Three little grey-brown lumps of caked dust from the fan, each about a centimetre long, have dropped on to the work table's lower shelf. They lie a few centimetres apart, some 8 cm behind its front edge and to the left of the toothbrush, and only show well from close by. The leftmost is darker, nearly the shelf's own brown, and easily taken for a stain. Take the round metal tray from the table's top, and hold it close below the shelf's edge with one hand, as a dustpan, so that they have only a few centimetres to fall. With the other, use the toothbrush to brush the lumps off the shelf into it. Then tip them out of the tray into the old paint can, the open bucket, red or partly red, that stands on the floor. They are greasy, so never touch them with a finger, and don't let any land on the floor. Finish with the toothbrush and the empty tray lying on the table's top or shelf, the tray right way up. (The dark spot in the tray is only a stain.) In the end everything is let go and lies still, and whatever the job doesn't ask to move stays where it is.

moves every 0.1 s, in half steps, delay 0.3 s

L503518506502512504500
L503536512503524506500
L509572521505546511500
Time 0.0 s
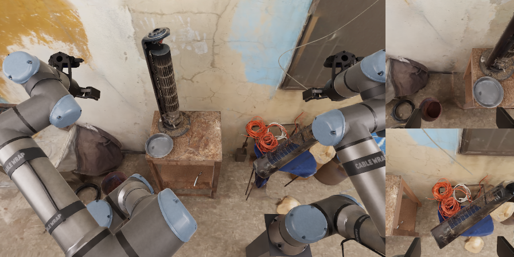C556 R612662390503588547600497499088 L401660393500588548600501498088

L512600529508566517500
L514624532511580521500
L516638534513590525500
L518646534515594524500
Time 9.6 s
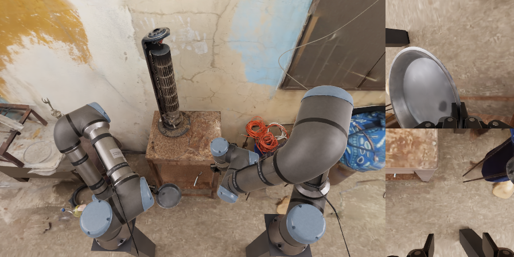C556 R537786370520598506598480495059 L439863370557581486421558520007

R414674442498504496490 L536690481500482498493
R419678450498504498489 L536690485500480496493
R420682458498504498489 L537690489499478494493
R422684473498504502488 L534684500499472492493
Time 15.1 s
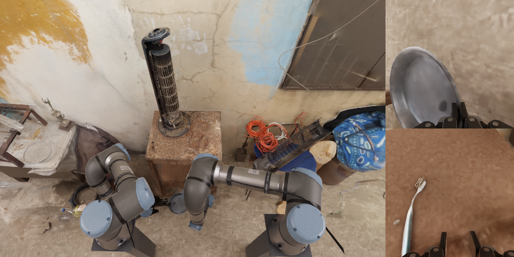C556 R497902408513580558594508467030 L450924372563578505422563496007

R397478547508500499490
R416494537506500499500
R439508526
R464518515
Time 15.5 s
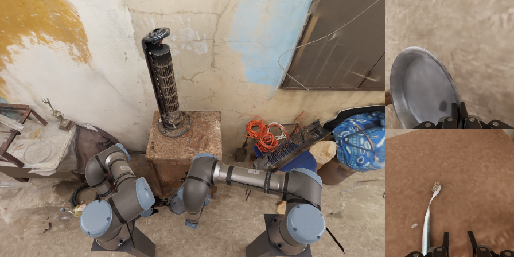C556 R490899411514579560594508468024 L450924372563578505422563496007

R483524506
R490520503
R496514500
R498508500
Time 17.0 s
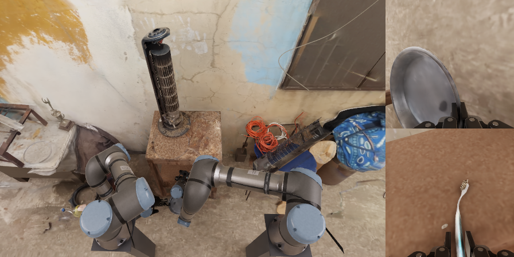C556 R481902415514578561594509468020 L450924372563578505422563496007

R500508500
R500506500
R502506500
R502506500
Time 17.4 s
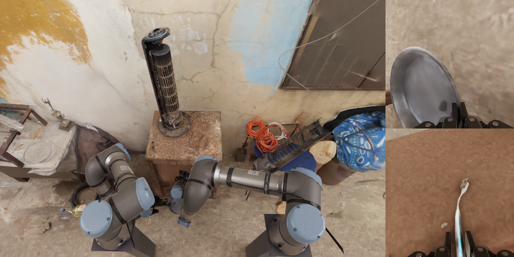C556 R481903415514578561594509468020 L450924372563578505422563496007

R502506500
R500506500
R500508500
R500506500
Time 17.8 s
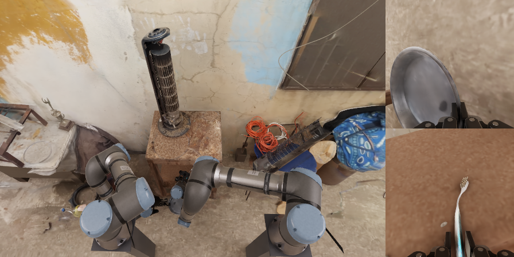C556 R481903415514578561594509468020 L450924372563578505422563496007

R500506500
R500500500
hold
R502498500
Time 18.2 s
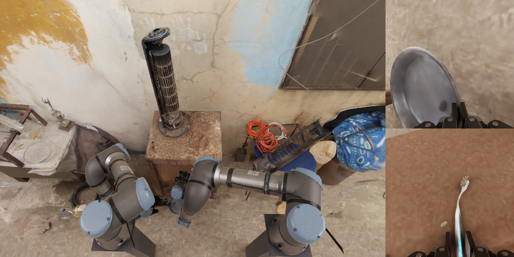C556 R481904415514578562594509468020 L450924372563578505422563496007

R502496500
R502494500
R500492500
R500492502
R498492502500500500493
R498492502500500500493
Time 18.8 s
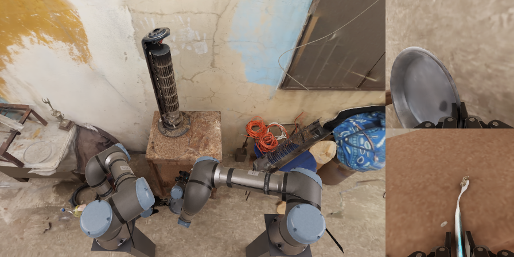C556 R481904415514578562594509468020 L450924372563578505422563496007

R498492502500500502480
R498494502500500502480
R496494502500500502487
R498496502500500500488
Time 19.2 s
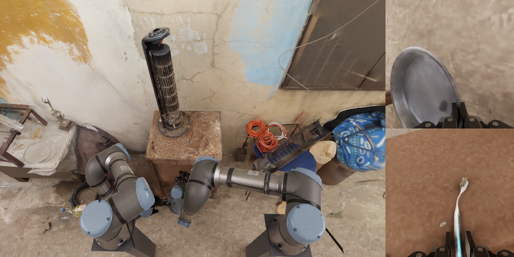C556 R481904415514578561594508468014 L450924372563578505422563496007

R498498500500500500492
R500500500500500500492
R500500500500500500492
hold
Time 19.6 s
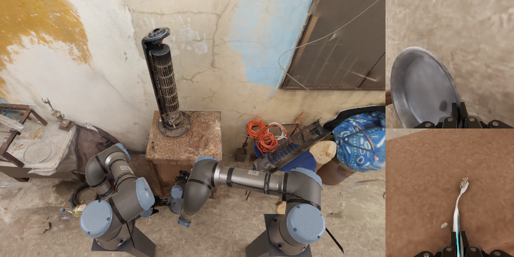C556 R481903415514578562594509468008 L450924372563578505422563496007

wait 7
R500502500500500500514
R500502500500500500508
R500502500500500500508
R502502500500500500508
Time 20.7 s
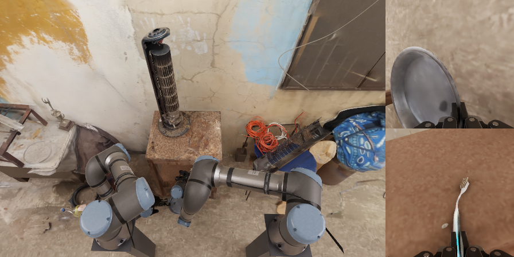C556 R481903415514578562594509468008 L450924372563578505422563496007

hold
hold
hold
hold
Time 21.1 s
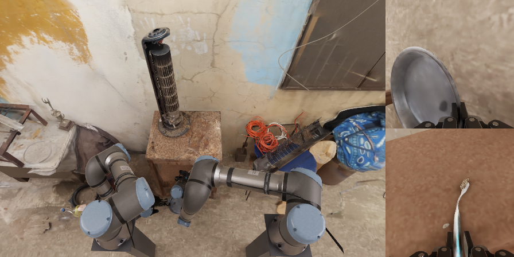C556 R480903416513578562594509468016 L450924372563578505422563496007

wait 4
R500502500
R500504500
R498506500
R498508500
R498506500
R498504500
hold
hold
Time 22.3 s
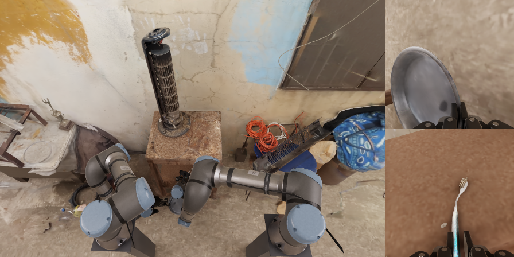C556 R481903415513578562594509468016 L450924372563578505422563496007

hold
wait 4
R500500500500500500484
R500500500500500500484
R500500500500500500484
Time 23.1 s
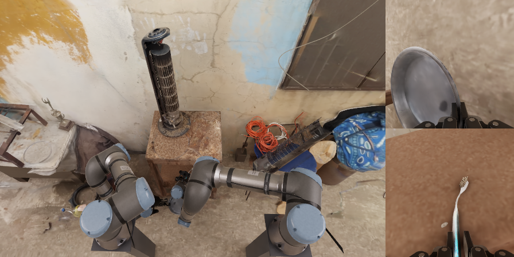C556 R481904416513578562594509468016 L450924372563578505422563496007

hold
R500500500500500500492
R500500500500500500492
R500500500500500500492
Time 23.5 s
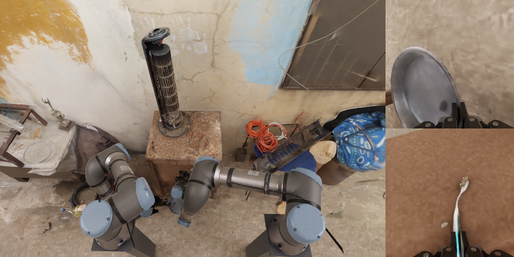C556 R481904416514578562594509468009 L450924372563578505422563496007

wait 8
R504488503501496496492
R509474509501490494492
R517468520502476484492
R518462530505462475492
R521466540506448465492
R526474543507438457492
R526480543510432450492
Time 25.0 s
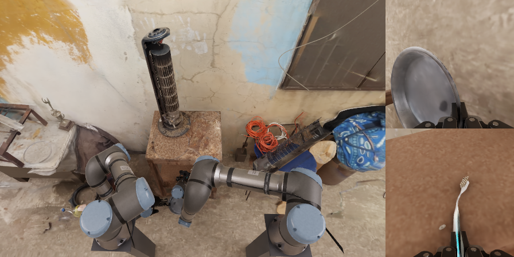C556 R482902417513577563596505474009 L450924372563578505422563496007

R531488540509430446492
R531494538511430442492
R529494537513430442492
R528494533513430442492 L500498502500498498493
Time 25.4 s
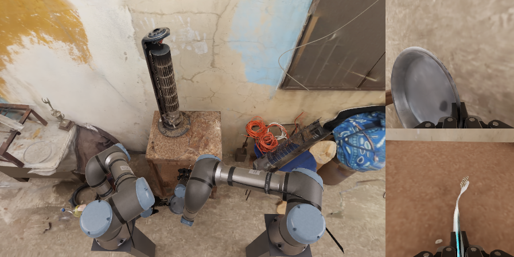C556 R485899422510573568599487500009 L450924372563578505422563496007

R528494529515432442492 L501496506
R525492523515432442492 L503492510500494498493
R525490519517434441492 L504490514500494498493
R522490515519434441492 L504488520500492500493
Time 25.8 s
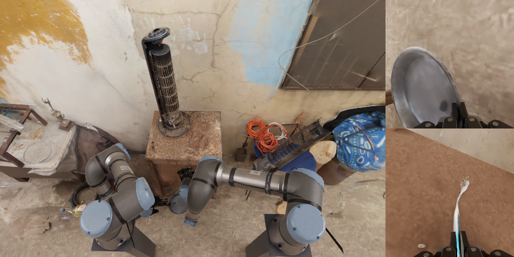C556 R488898425506568573591467523009 L450924372563578505422563496007

R522488511519436441492 L505486524502492500493
R519488508521436441492 L507484527502490500494
R519486504521438441492 L508482529502490500493
R516486500523438441492 L508482531502490500493
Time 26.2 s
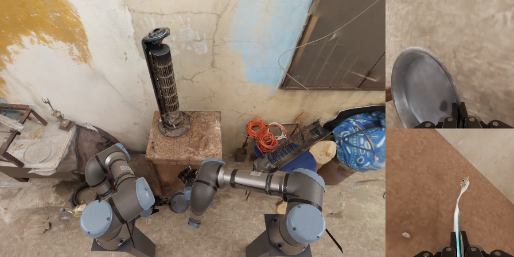C556 R491897428500562578571445544009 L450923373563577506423564493007

R516486498523438439492 L508482531502490500493
R514488496525440438492 L508482529500490500494
R513488494525440438492 L506482530500490500493
R513488492527442438492 L505482526500492500493
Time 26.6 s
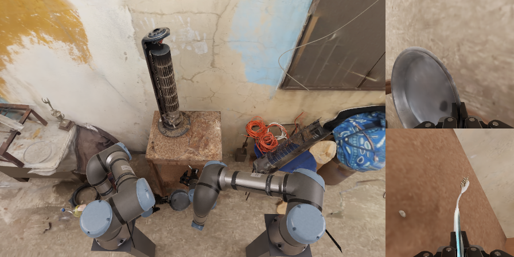C556 R493896428494556582541426553009 L451921376563577509424564491007

R513490490527442438492 L505484522500494500493
R513490488529442438492 L502486518
R512490486530442438492 L502488516
R512490486530442438492 L502488514
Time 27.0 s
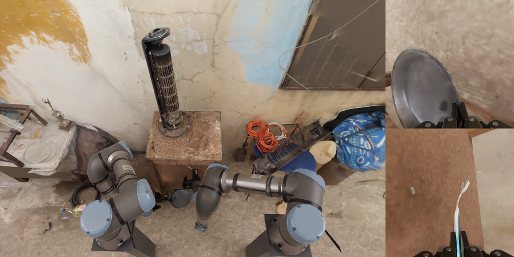C556 R494895427486550585507415552009 L452919379563577512424564487007

R512490484532444437492 L501490512
R510492487529450444492 L501490510
R509492489526456450492 L501490508
R507494491520470465492 L501492506
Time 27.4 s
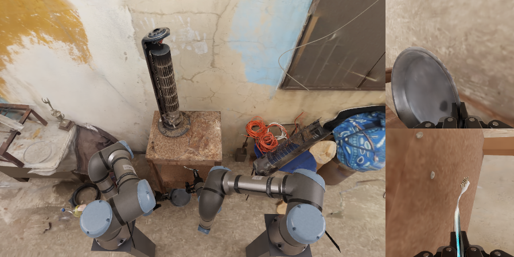C556 R496894426477545586473412539009 L452918381563577513424564486007

R505496495513480478492 L500494504
R504498498507490489492 L500496504
R502498500503494496492
hold
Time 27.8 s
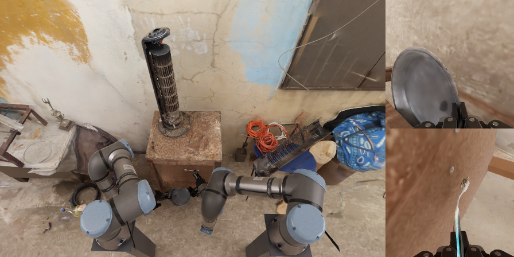C556 R497893424470541586448417521009 L452917382563577513424564486007

hold
hold
hold
hold
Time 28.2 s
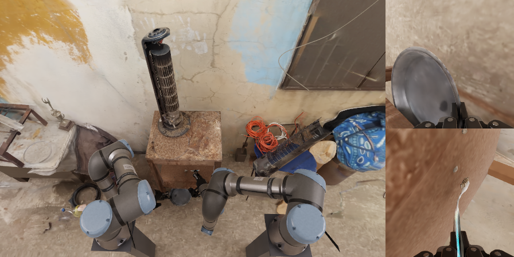C556 R497893424468540586446418518009 L453916382563577513424564486007

hold
R498510496
R497518492
R497522490
R497524488
R497520490
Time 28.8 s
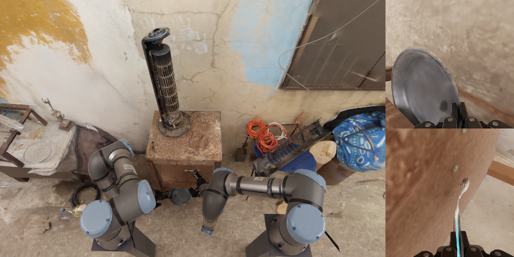C556 R497893424468540586446418518009 L453916383563577513424564487007

R497514494
R497508488
R496504482
R493502479500496498492
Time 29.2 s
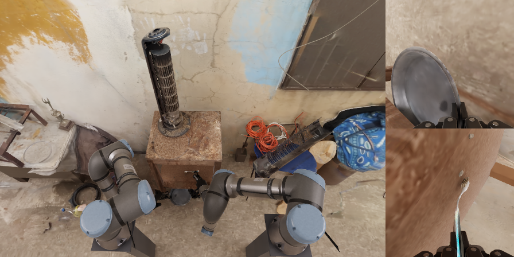C556 R497895423468540586446418518009 L453916383563577513424564487007

R495502476500494498492
R495502472500488498492
R492500471500486500492
R492500467500484500492
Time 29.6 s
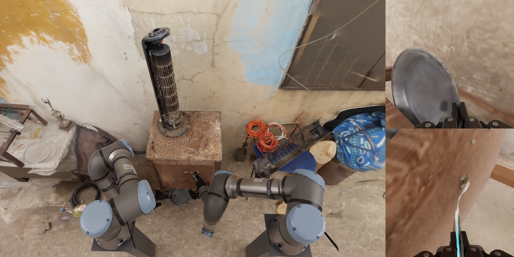C556 R497896422468540586446418518009 L453916383563577513424564487007

R493502463500484500492
R495502460500484500492
R495502458500484500492
R497502458500484500492
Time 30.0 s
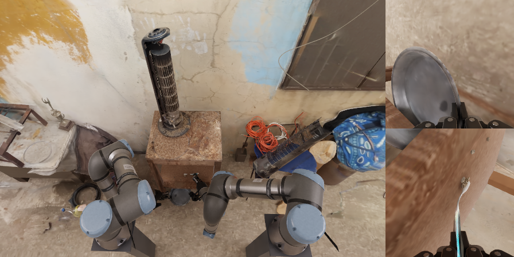C556 R496896418463540584445418515008 L453916382563577513424564487007

R497502458500486500492
R497502458500486498492
R497502456500486498492
R498500456500488498492
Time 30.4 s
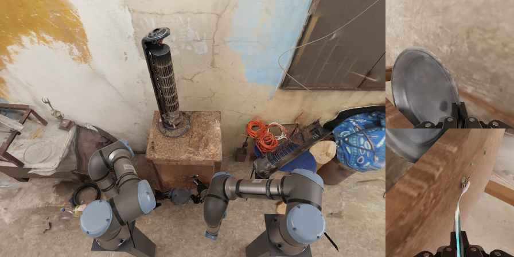C556 R495896414458540582444418511008 L453916382563577513424564487007

R498500456500488500492
R498500456500488500492
R500500456500488500492
R501502458500490500492
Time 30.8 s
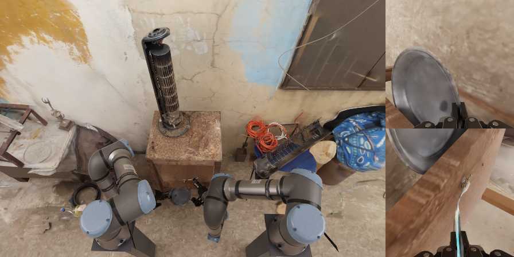C556 R495896409454540579443418508008 L453916382563577513424564487007

R501502460500490500492
R501502464500492500492
R500502466500492498492
R500502470500492498492
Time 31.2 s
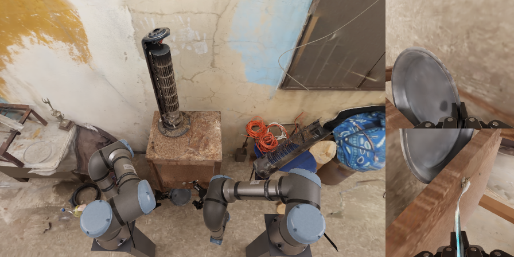C556 R495896404450540577443418506008 L453916382563577513424564487007

R500502472500494498492
R501488480
R500476486
R496474502
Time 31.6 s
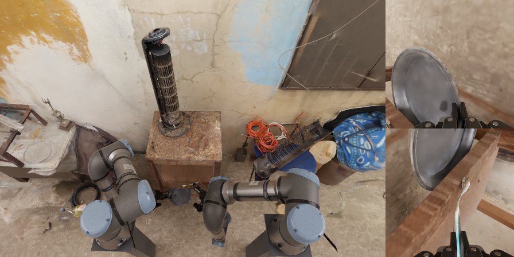C556 R495896400448540575443418504008 L453916382563577513424564487007

R490474515
R481482543
R474488566
R467494589500502500492
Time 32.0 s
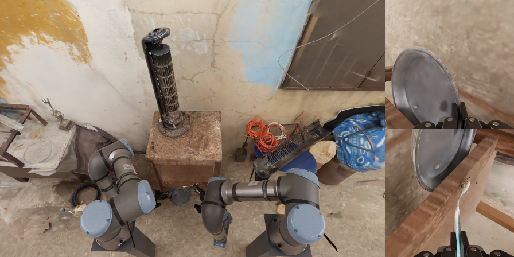C556 R495894398447540574442418503008 L453916382563577513424564487007

R459496606
R460498602500504500492
R463498593
R474498568
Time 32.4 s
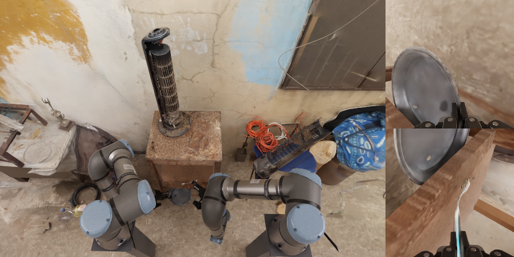C556 R492893406447540575442418503008 L453916382563577513424564487007

R481498545
R489496526
R492496513
R495496507
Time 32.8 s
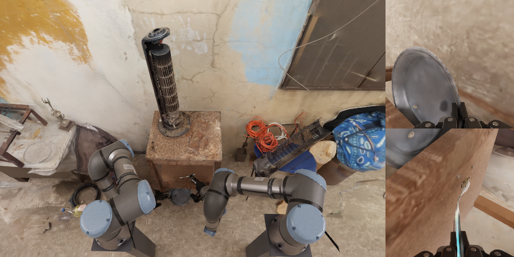C556 R489893416448540575442418504008 L453916382563577513424564487007

R495498505
R496498502
hold
hold
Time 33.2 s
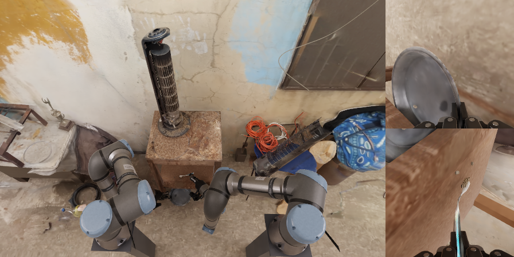C556 R488893418448541575442418504008 L453916382563577513424564487007

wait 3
R502508498
R502516498
R504520498
R505526495
R505522495
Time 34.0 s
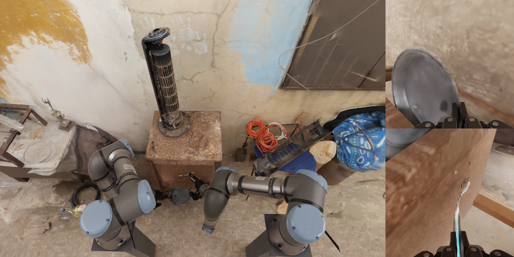C556 R487893418448540575442418504008 L453916382563577513424564487007

R504516498
R505512489
R504508481
R506506469
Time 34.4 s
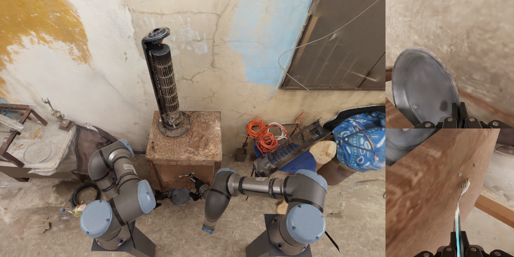C556 R488895418448540575443418504008 L453916382563577513424564487007

R505504459
R508504453500498500492
R508504451
R508504451500494500492
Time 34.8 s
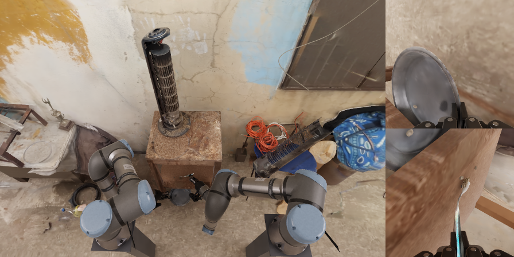C556 R488896416448540575443418504008 L453916382563577513424564487007

R508504451500494500492
R508504451500492500492
R508504451500492500492
R508504453500492500492
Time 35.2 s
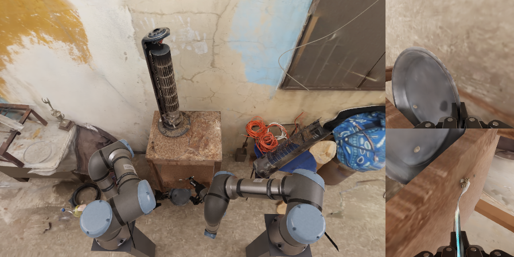C556 R488896411447540575443418503008 L453916382563577513424564487007

R508504455500492500492
R509504461500492500492
R508504465500494500492
R508502469500494500492
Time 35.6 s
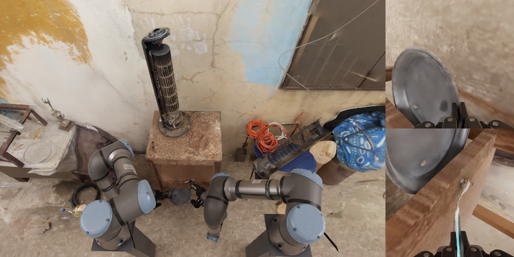C556 R488896405445540573443418501008 L453916382563577513424564487007

R508502471500494498492
R507490479
R506478487
R497476504500500500492
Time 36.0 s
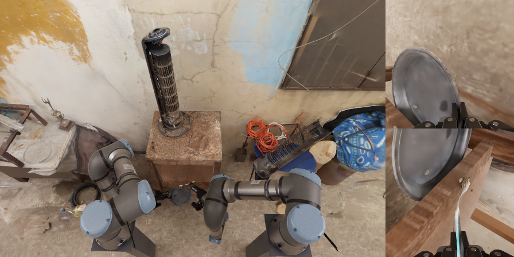C556 R489896401443540572443418500008 L453916382563577513424564487007

R486476520500504500492
R470484550500512500492
R459492578500518500492
R446498601500522500492
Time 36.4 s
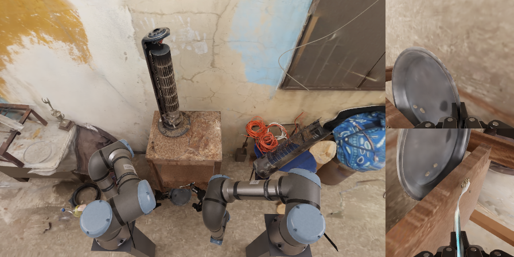C556 R489894400442540571442418499008 L453916382563577513424564487007

R438500617500526500492
R441500610500524500492
R446500601500522500492
R463498571500516500492
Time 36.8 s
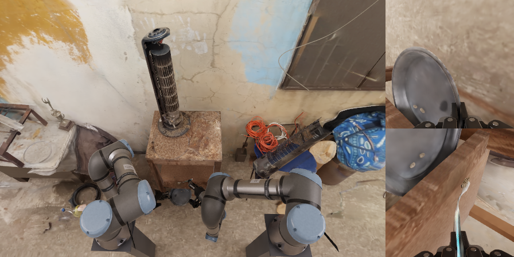C556 R485893407446540574442418502008 L453916382563577513424564487007

R478500547500510500492
R491502525
R500504512
R503504506
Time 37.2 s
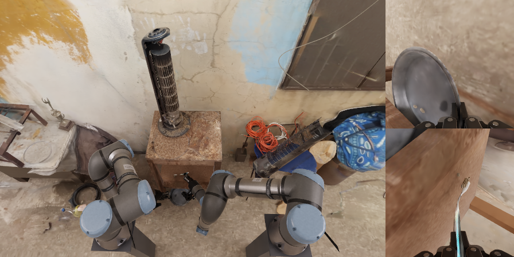C556 R478892419453540579443418508008 L453916382563577513424564487007

R502504502
R504504500
R502502500
R502502498
